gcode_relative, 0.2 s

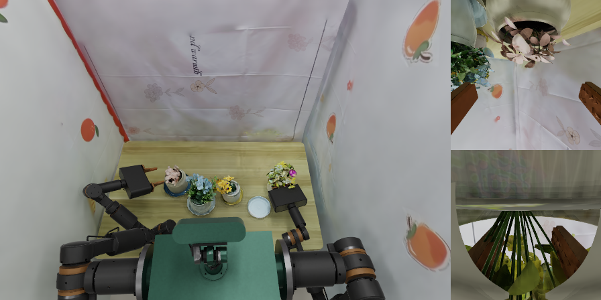R 433 -279 109, 96 21 -20, -21 98 0, 33. L 446 266 169, 45 -78 -43, 87 50 0, 72. Camera -141 -43 1209, 57 0 -83, -3 -100 -2

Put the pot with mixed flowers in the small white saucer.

T1 G91 G1 X0.4 Y0.0 Z16.7 A0.0 B-0.3 C0.0 S28.2
